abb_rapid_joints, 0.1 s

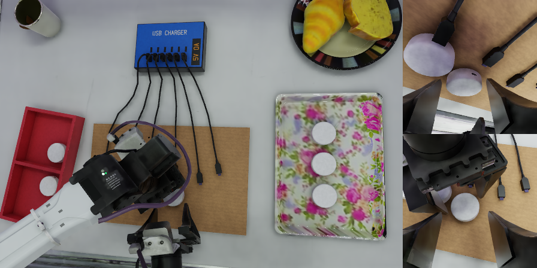R joints 77 92 34 16 58 39, 205 -17 66, 92 19 -36, 18 -98 -4, 65. L joints -47 120 90 -60 -3 -83, 246 0 27, 2 3 -100, 59 -81 -1, 60. Camera 300 -206 705, 11 19 -98, 2 -98 -19
T_ROB_R: MoveAbsJ [76.5,91.7,33.8,16.3,58.3,39.4], vmax, fine, tool0;
T_ROB_R: g_MoveTo 65.2;
T_ROB_L: MoveAbsJ [-47.0,120.3,89.8,-59.6,-2.5,-82.9], vmax, fine, tool0;
T_ROB_L: g_MoveTo 60.4;

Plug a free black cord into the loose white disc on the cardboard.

T_ROB_R: MoveAbsJ [74.5,94.5,34.7,19.2,56.7,36.5], vmax, fine, tool0;
T_ROB_R: g_MoveTo 65.9;
T_ROB_L: MoveAbsJ [-47.1,121.2,97.9,-60.5,-8.6,-56.7], vmax, fine, tool0;
T_ROB_L: g_MoveTo 60.9;
